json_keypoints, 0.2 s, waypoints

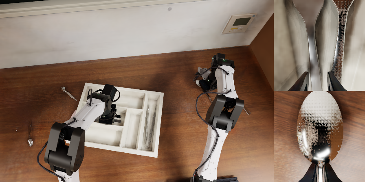R 476 -428 13, 1 1 -100, 28 -96 0, 10. L 363 105 19, 0 -3 -100, 97 -26 1, 24. Camera 59 -16 917, 45 -3 -89, -10 -99 -2
{"right": {"points": [474.8, -428.3, 133.2, 471.4, -413.4, 13.2, 479.7, -442.0, 13.1]}, "left": {"points": [361.9, 109.0, 139.1, 383.6, 99.4, 19.4, 341.5, 110.7, 18.9]}}

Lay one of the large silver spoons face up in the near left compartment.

{"right": {"points": [474.7, -428.3, 133.2, 472.1, -415.9, 13.2, 478.9, -439.4, 13.2]}, "left": {"points": [359.4, 109.9, 137.6, 377.3, 100.8, 17.4, 335.7, 112.0, 18.1]}}
